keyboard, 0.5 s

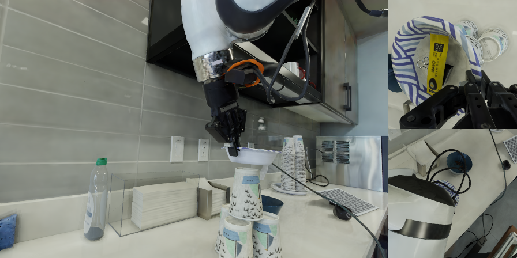R 97 6 445, 32 91 27, -66 42 -62, 12. Camera 283, -1 -8 100, 100 -6 0

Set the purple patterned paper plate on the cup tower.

> f9 x12
